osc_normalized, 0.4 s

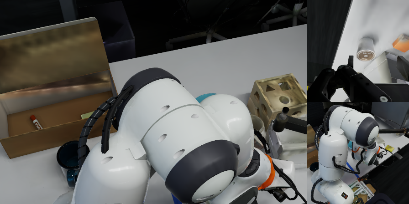R 134 -517 107, 14 -48 -86, 96 29 -1, 70. Camera -249 -48 1129, 59 -18 -79, -29 -96 0

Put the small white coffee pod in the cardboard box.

[0.005, 0.015, 0.000, 0.000, 0.000, 0.000, -0.58]
